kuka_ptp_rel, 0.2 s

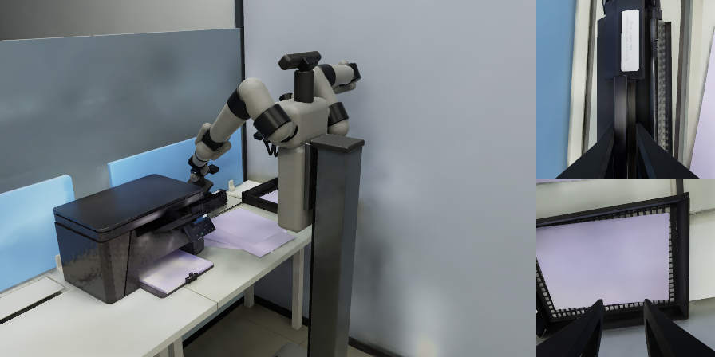R joints -58 84 -67 -107 8 19 -60, 420 -368 245, 2 9 -100, 98 -17 1, 32. L joints -46 -13 -60 -29 0 11 -35, 596 -106 86, 22 -47 -86, -97 -7 -21, 16. Torso joints 704. Base. Camera -739 1184 836, 57 -75 -34, -79 -61 0

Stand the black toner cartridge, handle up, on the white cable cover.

R: GRIP(31.6)
L: PTP_REL {A1 0.31, A2 -0.66, A3 0.62, A4 0.78, A5 -1.06, A6 -0.60, A7 -0.09}
L: GRIP(0.0)
